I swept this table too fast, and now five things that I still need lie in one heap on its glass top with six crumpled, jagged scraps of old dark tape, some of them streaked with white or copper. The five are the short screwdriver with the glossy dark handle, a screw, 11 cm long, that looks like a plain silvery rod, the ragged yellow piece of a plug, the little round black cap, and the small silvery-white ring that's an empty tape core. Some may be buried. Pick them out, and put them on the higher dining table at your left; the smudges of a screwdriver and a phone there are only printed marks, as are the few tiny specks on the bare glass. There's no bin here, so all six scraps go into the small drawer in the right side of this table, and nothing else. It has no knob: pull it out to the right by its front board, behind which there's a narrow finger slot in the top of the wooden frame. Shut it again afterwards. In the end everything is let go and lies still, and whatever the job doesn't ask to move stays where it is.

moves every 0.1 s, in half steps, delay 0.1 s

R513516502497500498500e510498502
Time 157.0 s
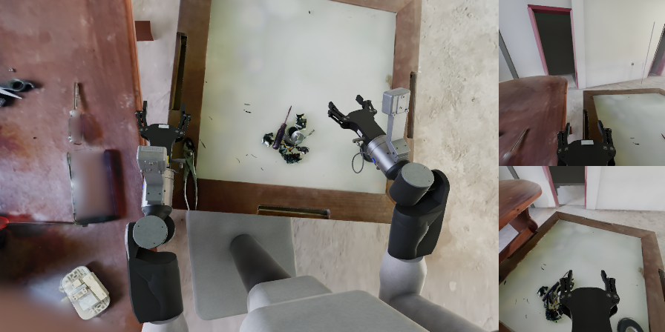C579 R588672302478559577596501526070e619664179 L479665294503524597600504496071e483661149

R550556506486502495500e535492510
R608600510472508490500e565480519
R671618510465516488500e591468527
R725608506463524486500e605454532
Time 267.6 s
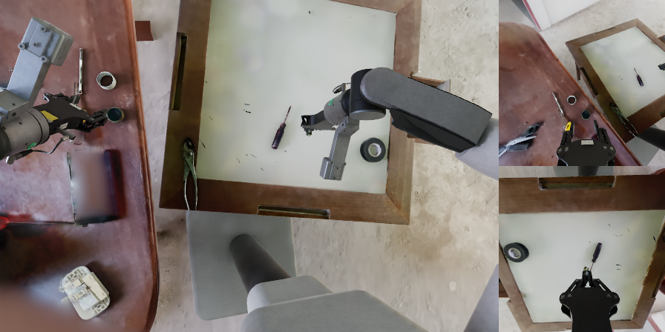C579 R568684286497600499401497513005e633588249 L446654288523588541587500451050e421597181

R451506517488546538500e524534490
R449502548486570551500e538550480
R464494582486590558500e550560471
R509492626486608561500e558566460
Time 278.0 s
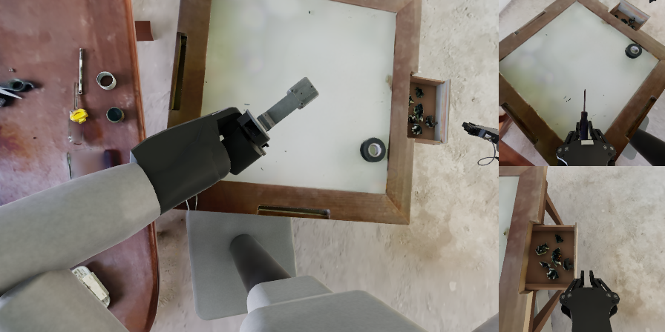C579 R711704298505587549600500491012e670609205 L530679284524595521565501424022e452584232

L404506606499458504490e505506503
L386500613500454507490e505506503
L372496613500450507490e507508505
L364490607500448503490e507508505
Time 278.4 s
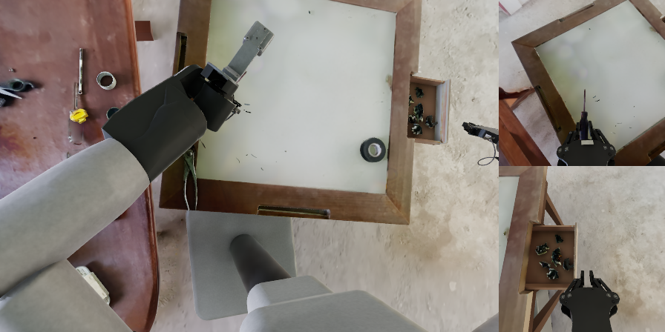C579 R711704298505587550600500491012e670609204 L510680305513596526585503447022e452585232

L353484598502446501490e505508503
L347480586502446501490e507508505
L349474572503448500490e508508506
L353470560503450500490e507508505
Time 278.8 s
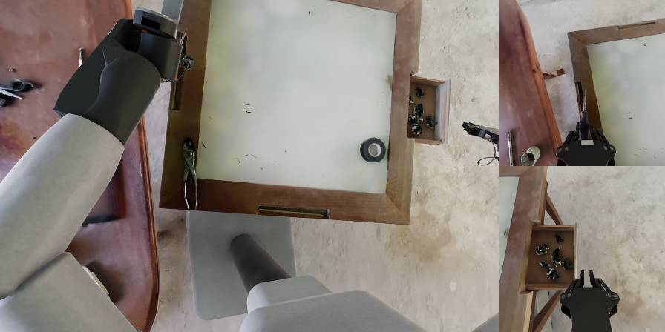C579 R711704298505587550600500491012e670609204 L484677322503596529597503478022e453586233

L362470547506454499490e507508505
L380470535507460497490e505506503
L393470523504466498490e505506503
L412474514504472498490e505506503
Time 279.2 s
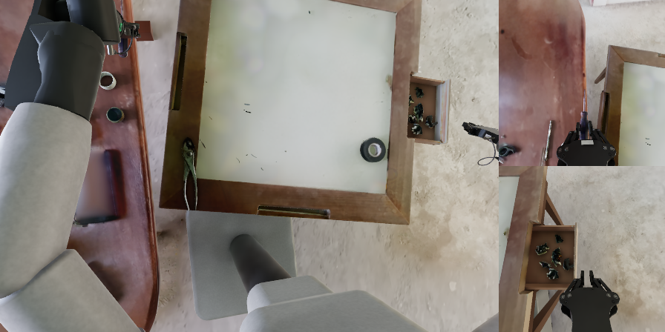C579 R711704298505587550600500491012e670609204 L453670333494595532599502514022e454587234

L439480511504478498490e503504502
L465490505503488500490e503504502
L488498504e502502501
hold
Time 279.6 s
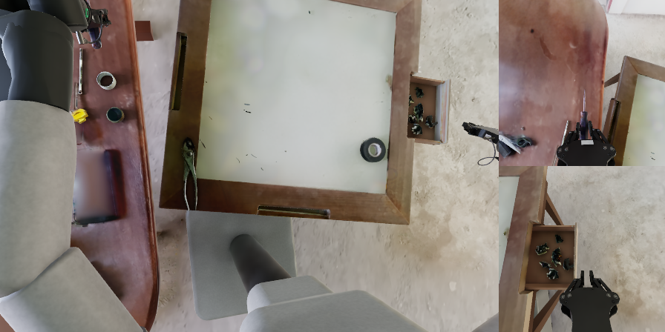C579 R711704298505587550600500491012e670609204 L442666334491594533597500526022e455588234

hold
hold
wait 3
R500530500 L500518500
R500560500 L500534500
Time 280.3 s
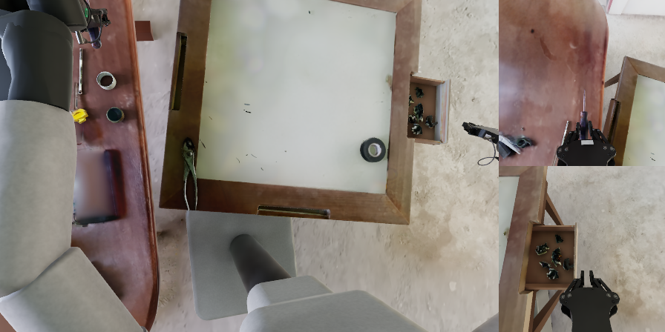C579 R711704298505587550600500491012e670609204 L442666335491594533597500526022e455588234

R495552497 L500528497
R480538498 L500530497
R469532503 L499538502
R446526504 L500546497e505536503
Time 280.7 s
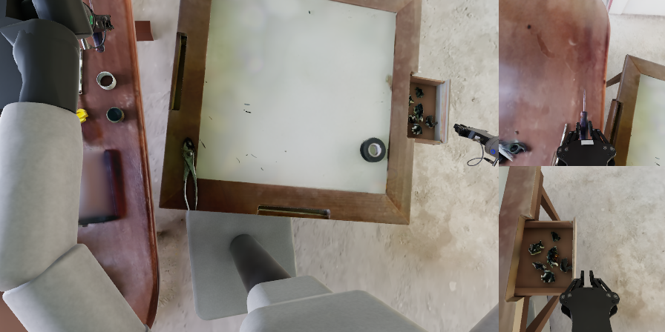C579 R711712298506586550599499490012e667614208 L442671335491594534597500526022e455591235

R438512505 L500542497e505536503
R439502504 L506534499
R436502504 L500522500
R434502503 L502510501500500500514
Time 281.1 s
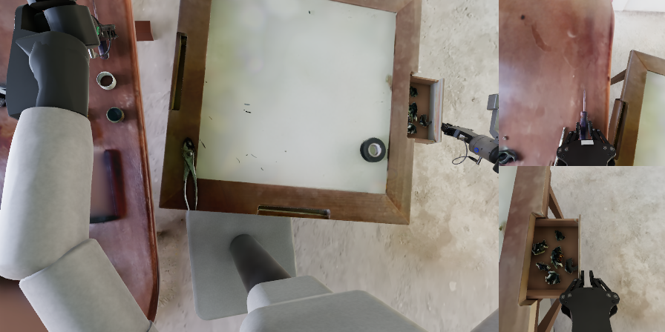C579 R700715299506587550599499490012e669612205 L442680334491594533597500526022e457597236

R434502503 L500502500500498500514
R435502506 L502500501500500500512
R436502504
R436502504
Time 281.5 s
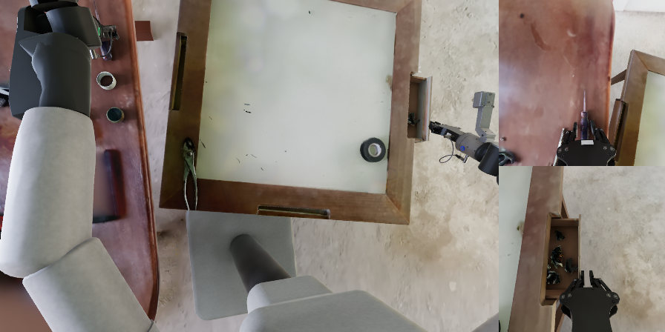C579 R690715300506587550599499490012e670610203 L442681335491594533596500526035e457597236

R436502504
R451502504 L498480499
R462502502 L498458499
R472502502 L501434498503504500536
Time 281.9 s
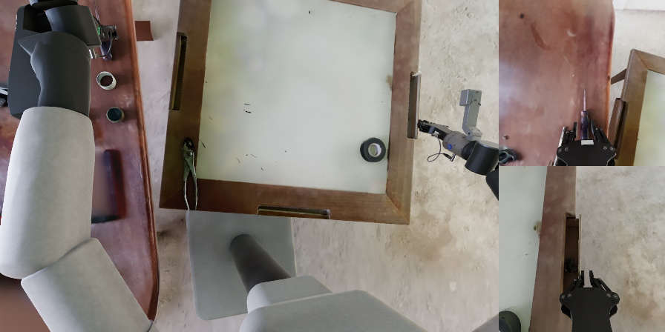C579 R678715301506587550600499490012e670610203 L442679334490594532597501526035e456596235

R472504502 L505426493504508498536
R479504502 L505444493502508497523
R484504501 L505444489504514498505
R490502500 L509436480504520501500
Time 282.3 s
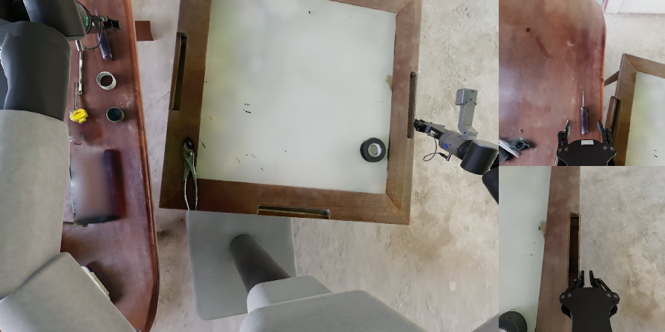C579 R676715301506587550600499490012e670610203 L442667333493594534598500521070e451589232

R490502500 L504444483503516500500
R507480497 L502472494501508498500
R524458497 L500494497
R528434502501500498540
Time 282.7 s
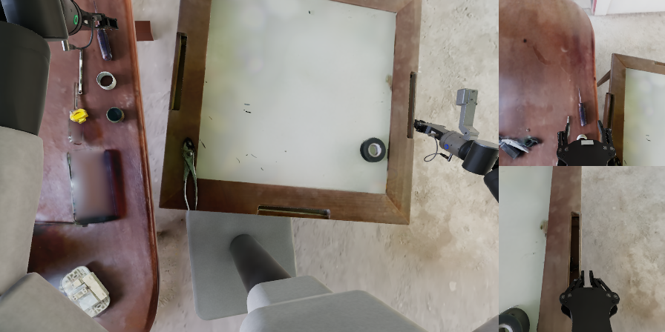C579 R676713300504587549600500491011e670609202 L443659330497593536599499512070e446584227

R522424503501502498540
R512428504503500500540
R512452504503500500526
R509462501501500498514
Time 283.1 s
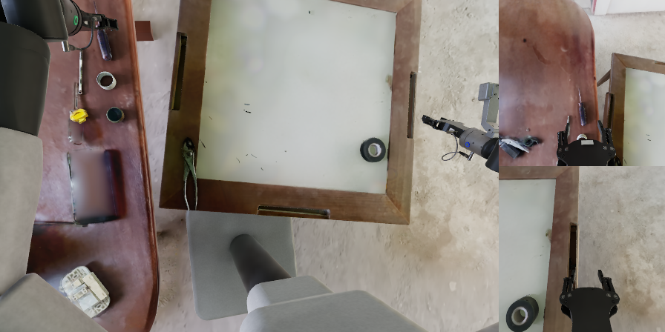C579 R678701301504587549600501491060e672602198 L443659330497593536599499512070e446584227

R504462501501500498505 Le504486501
R508460503 Le504484501
R509468501
R509474501 L503500502
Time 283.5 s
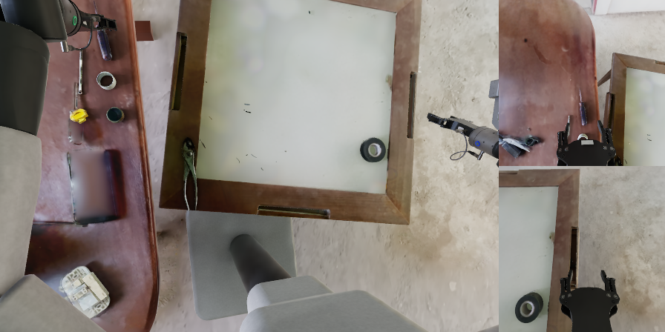C579 R678695300504587550600501491070e673599196 L443659330496593536599500512070e446583227

R506478502
R506480502
R506482502
R507482500
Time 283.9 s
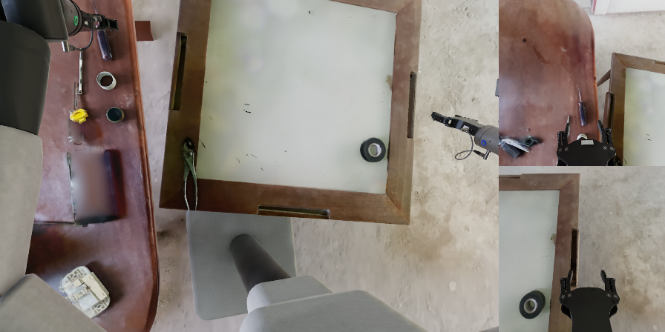C579 R679691300504587550600500491070e673597195 L443659330496593536599499512070e446583227

R506482502
R506486502
R506492502
R507496500
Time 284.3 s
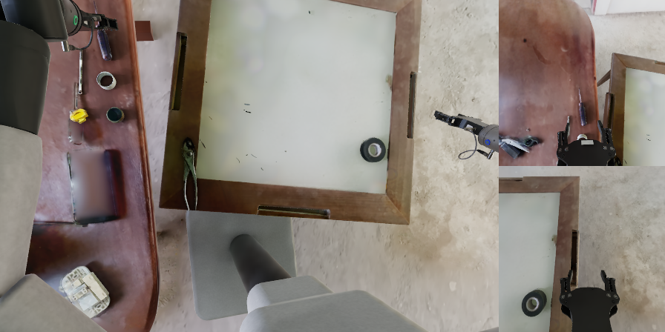C579 R679688301504587550600500491070e673596195 L443659330496593536599499512070e446582227

R507496500
R507496500
R507496500
R504498501
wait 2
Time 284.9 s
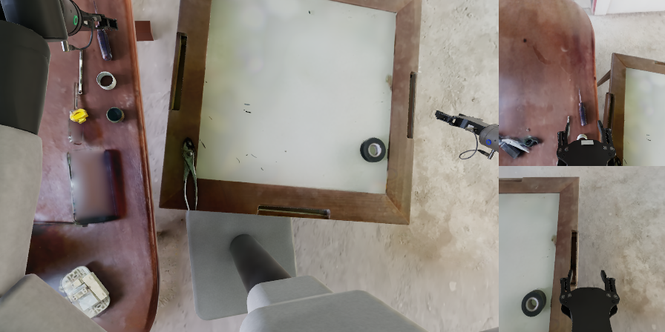C579 R679688301504586550600500491070e673596194 L443659330497593536599499512070e446582227

hold
hold
hold
hold
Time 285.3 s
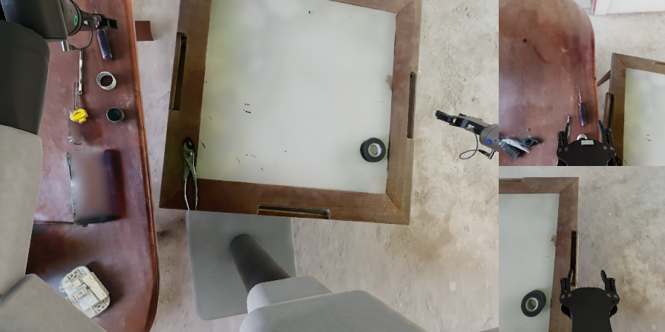C579 R679688301504586550600500491070e673596194 L443659330497593536599499512070e446582227

hold
hold
hold
hold
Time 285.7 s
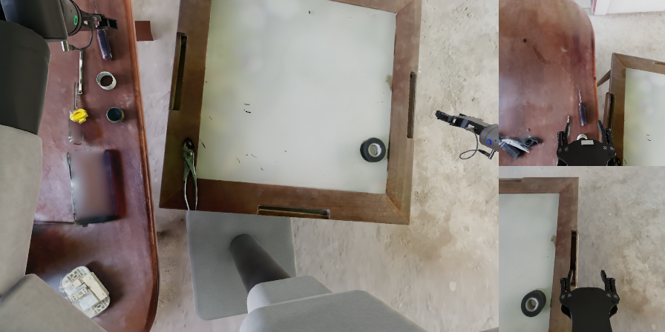C579 R680688301505586550600500491070e673596194 L443659330497593536599499512070e446582227

hold
hold
hold
hold
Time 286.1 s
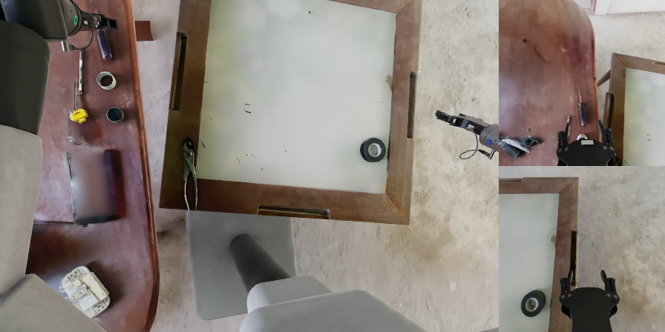C579 R680688301505586550600500491070e673596194 L443659330497593536599499512070e446582227

done
